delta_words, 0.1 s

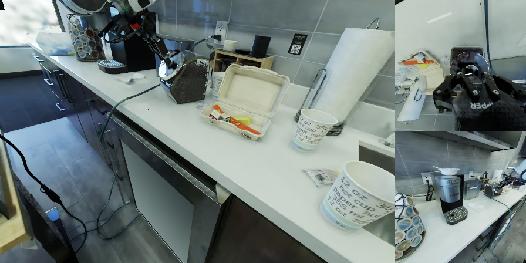R -113 131 668, 47 83 31, -54 0 84, 42. Camera 300, 5 56 83, 100 -9 0

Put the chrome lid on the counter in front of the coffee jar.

R left 10 up 8 near 7 tipnear 1 close 40
